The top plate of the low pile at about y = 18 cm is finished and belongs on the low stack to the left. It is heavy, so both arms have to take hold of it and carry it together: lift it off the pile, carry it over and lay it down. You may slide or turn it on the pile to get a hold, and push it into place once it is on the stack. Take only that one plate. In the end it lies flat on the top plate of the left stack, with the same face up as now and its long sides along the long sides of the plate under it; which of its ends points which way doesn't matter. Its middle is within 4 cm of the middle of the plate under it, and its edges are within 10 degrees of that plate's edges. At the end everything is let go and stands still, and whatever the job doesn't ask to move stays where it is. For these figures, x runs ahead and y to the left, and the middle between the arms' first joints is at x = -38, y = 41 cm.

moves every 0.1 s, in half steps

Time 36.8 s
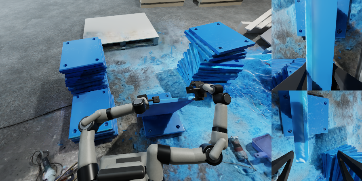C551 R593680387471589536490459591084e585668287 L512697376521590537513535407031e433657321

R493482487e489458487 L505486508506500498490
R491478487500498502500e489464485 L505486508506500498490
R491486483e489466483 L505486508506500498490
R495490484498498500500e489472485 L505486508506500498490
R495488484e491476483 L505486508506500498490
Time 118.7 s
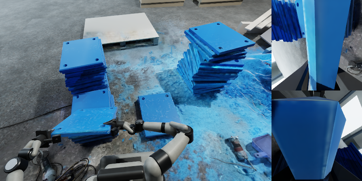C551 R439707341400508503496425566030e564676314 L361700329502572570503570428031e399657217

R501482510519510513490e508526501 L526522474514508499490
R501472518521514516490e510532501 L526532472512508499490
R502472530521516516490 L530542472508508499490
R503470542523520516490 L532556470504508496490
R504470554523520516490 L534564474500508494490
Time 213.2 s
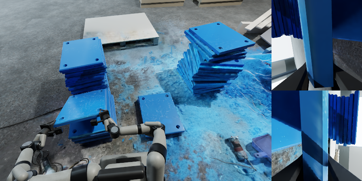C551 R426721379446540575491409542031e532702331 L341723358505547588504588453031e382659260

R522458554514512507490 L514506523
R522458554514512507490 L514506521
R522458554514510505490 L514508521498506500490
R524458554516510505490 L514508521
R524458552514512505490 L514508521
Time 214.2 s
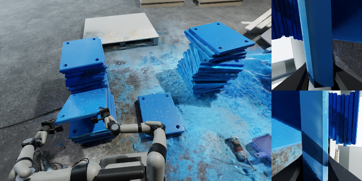C551 R426721383446540574491410542031e533702331 L341723363507547588504588453031e382660263

R507498511504502500490 L504516502496504502490
R504504504500500500490 L502516500496504502490e492506497
R500512498498498498490 L500516500494504504490e492506497
R497518492496496498490 L494518496494502506490
R498516494 L498516498496500504490
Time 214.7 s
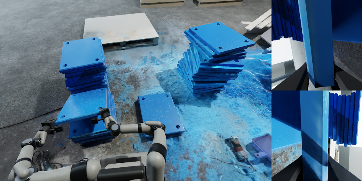C551 R426722382446540574490410542031e533702331 L341724362509548587503587452031e381661263

R498510498 L498512500
R498508498 L500510502
R498508498 L500510502
R500508500 L500510502
R500508500 L500508502
R498508498 L500508502
R498508498 L500508504
R498506500 L500508504
R500506500 L500508502
R500508500 L500508502
R498508498 L500508502
R498508498 L500508504
R498506498 L504508504496502502514
R498506496 L506506504496504500508
R496510494502498502490 L508508503494504498515
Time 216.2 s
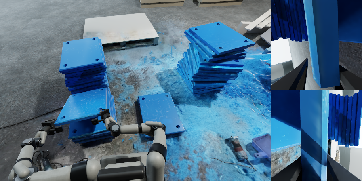C551 R426724381446541573489410543030e533703330 L342725362509550586503586449043e381661263

R498504496 L508510501496502496505
R497508492508498505490 L510518497494500494505
R497508490508498505490 L514524495493500491500
R497510488510498505490 L517528493491500489500
R495508488510498505490 L517526491491500489500
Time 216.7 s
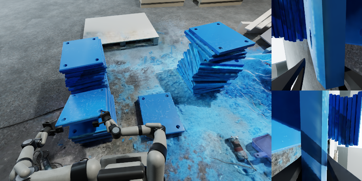C551 R427729379445538575490408539030e534706329 L342730360510555583509582444051e380661264

R495510488510498505490 L519526489493502489504
R495510488510498505490 L517522489493502491500
R495510488508498505490 L517522489491502491500
R495510488508498505490 L517522487491500491500
R495510488508498505490 L517520487493500491504
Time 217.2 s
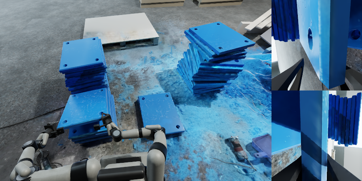C551 R427734377445533577491406534030e534710328 L343735357511561578514577438059e380662264

R495510488508498507490 L517520487493500491500
R495506490508498505490 L515514489494502494500
R500500500500500500490 L500500500500500500500
R500500500500500500490 L500500500500500500500
L500492506
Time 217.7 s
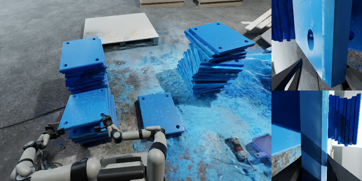C551 R428737376445531577491406532030e534712327 L343738356512564576516574435063e380662264

L502492506
L502492506
L502492506
L500490506
R498496500500500502514 L504502502500500500500
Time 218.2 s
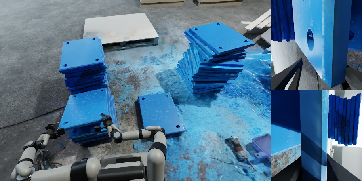C551 R428737376445531577491406532030e534713327 L343738356512564576516574435063e380662264

R496492502500500502508 L506514496498502500500
R496496500496500502516 L509530491496502498500
R494502500492500501509 L513542485494504498500
R494512496490498501511 L516556479492504497504
R494516494488498501506 L518562477492504497500
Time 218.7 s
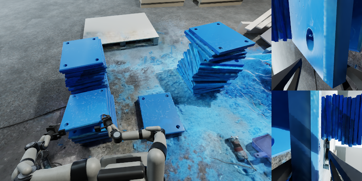C551 R427740375445536575490408537051e534713326 L343743355512565575517573434067e380664265

R493518491486498501508 L522574472488504495505
R491516489486498501505 L525582466486504495500
R491520489486498501508 L523582466486504497500
R489520489484498503506 L520582467486504497500
R487522489484498503509 L520580469486506497506
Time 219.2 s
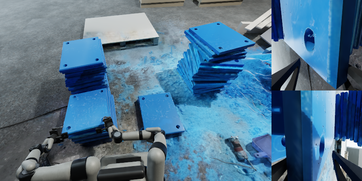C551 R429752373447550568487416552066e534716325 L345755352513568573518570431073e379668268

R487522491484498501505 L520578471488506497506
R485520491486498501507 L520576471488504497506
R484518493490498503500 L520576473490504495500
R482514493492498505505 L520572475490506495500
R482512493494498506500 L518570475490506497500
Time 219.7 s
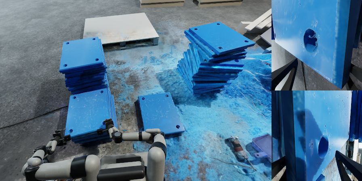C551 R430764370449561561484424563077e533719324 L346766350514569571519568430082e378674273

R500500500500500500500 L500500500500500500500
R500500500500500500500 L500500500
R498494500 L496488500
L502484500
L502474500
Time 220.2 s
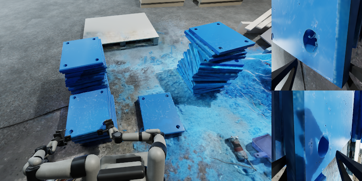C551 R429765370449562560483424563078e533720324 L345767350513570570519568429082e378675273

L498476500
L496482500
L498492500
L502494500
L504496500
L502498500
L502500498
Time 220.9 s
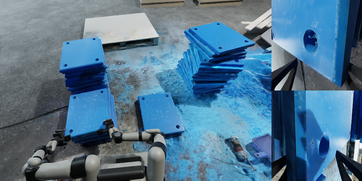C551 R429765370449561561483424563078e533720324 L345766350513570570519567429083e378674273

L502488500
L502486500
L502486500
L500486500
L500488500
R500506498 L500494500
R502512496496500498500 L502500500
R502520494 L506510500500502498504
R503524488494500498500 L506518498
R503524488494500498504 L506522496
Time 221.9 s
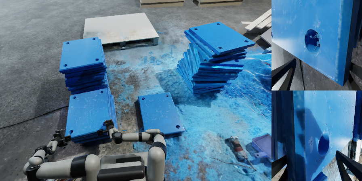C551 R430767369450563560483425564079e533720323 L345769350513570570520567429089e378676274

R503522490 L508522495
R503522492494500498500 L508520495
R500500500500500500500 L500500500500500500500
R500500500 L500500500
L500496500
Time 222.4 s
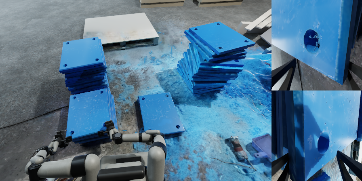C551 R430770368451564559483427566082e533721323 L345772350512572569520566428089e378678275

L500496500
L500498500
L500500500
L500502500
L500490500
L500478502
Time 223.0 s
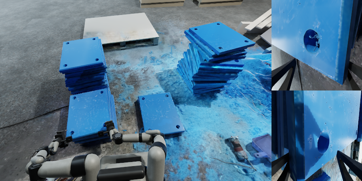C551 R430770368451564558483427566082e533721323 L345773350512572569520566428089e378678275

L500480500
L496484500
L498490498
L500494498
L500496498
R502506494498500500507 L502500494
R503510488498500500507 L507504488
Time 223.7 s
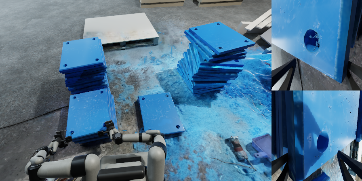C551 R430770368450564559483426565086e533722323 L345772349512571569521566428089e378678275

R503514482498500500505 L507508482
R505516480 L508512479
R508520479 L506516472
R500500500 L500500500500500500500
R500500500 L500500500
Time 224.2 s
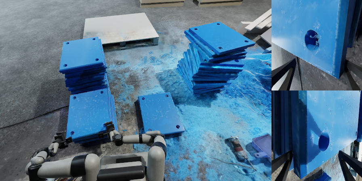C551 R430771366449563559483426565089e534723322 L345773348511571570521567429089e378678275

R502504496
R502506496 L504500500
R502506496
R505506486 L507504480
R508506477 L513506461498500498500
R511506459 L520512425490502497500
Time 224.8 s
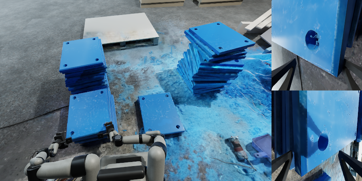C551 R430770363449563559483426565089e534723322 L345772347511570571522568430088e378677273

R518506449 L526524396482502497500
R500500500500500500500 L500500500500500500500
R500500500 L500500500
R506502500 L512528499494502500500
R501506480 L523530484
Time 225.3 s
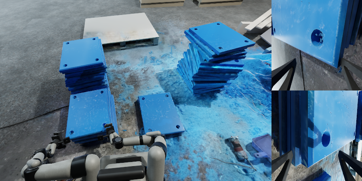C551 R431769360449563559484426565089e535723321 L343767346509568573523570432088e378674271

R504508494 L520528495
R504506498 L518528495494502498500
R504508498 L521528494492504497500
R507506486 L553598402466508493500
R510504475 L584668308440514492500
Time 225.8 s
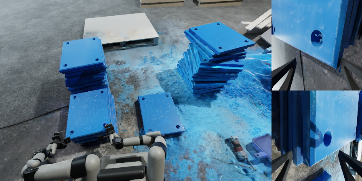C551 R431770359450563559483426565089e535723321 L346770343510570570523567430087e378673270

R513496459 L588650282445514490500
R514486449 L561588298462508495500
R500500500 L500500500500500500500
R500500500 L500500500500500500500
R506500502 L503458562518502503500
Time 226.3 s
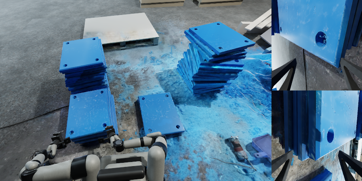C551 R433769354450563560484426565089e536724320 L345762346506563578523575438087e378671268

R497496480 L539542459486510497500
L530564450480506495500
L526568446478506496500
L524568446478506496500
L524568446478506496500
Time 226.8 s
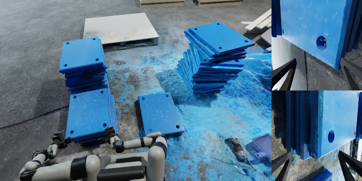C551 R433768353450563559484426565089e537723320 L347764345508563577523574437087e378670268

L521554457482506497500
L512530477490504499500
L507514488
L505508492
L502506494
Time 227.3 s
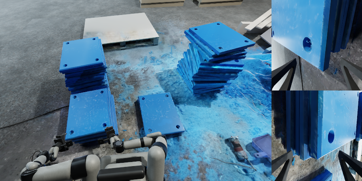C551 R433768353450563559484426565089e537723320 L350768341510568573523570432087e378671268

L500504496
hold
hold
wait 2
R503494492 L503492488
R505488484 L506486476
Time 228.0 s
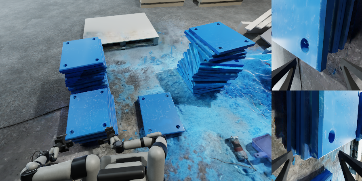C551 R433768352450563559483426565089e537723320 L351769339511569572523569431087e379670266

R508466471 L509464455
R513448463 L508440444
R512430467 L504420448
R510426473 L497410456
R509442485 L498426476
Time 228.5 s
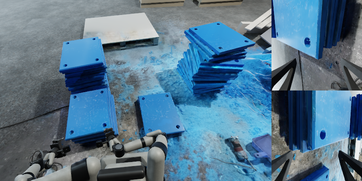C551 R435753344449562559484425565089e537719322 L354755328511569572522569431087e382659253

R505460490 L497448486
R502484496 L500476494
R502494498 L502488500
L498494500
L500496500
L498496500
L498496500
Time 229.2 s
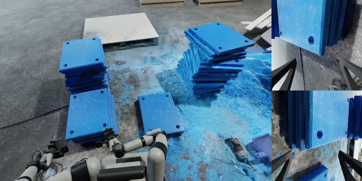C551 R436750343449563559484426565089e537716324 L354751326511568572522569431087e384657249

L498496500
hold
hold
hold
hold
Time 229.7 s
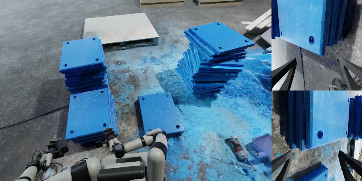C551 R436750343449563559484426565089e537716324 L354751326510568572522569432087e384656249

hold
hold
hold
hold
hold
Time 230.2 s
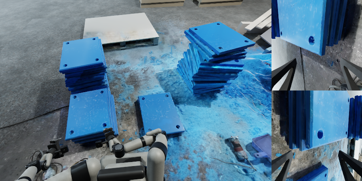C551 R436750343449563559484426565089e537716324 L354751326511568572522569432087e384656249

hold
hold
hold
hold
hold
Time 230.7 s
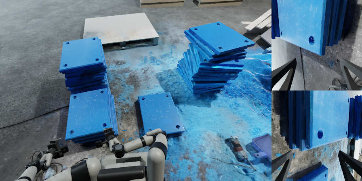C551 R436750343449563559484426565089e537716324 L354751326511568572522569432087e384656249

done
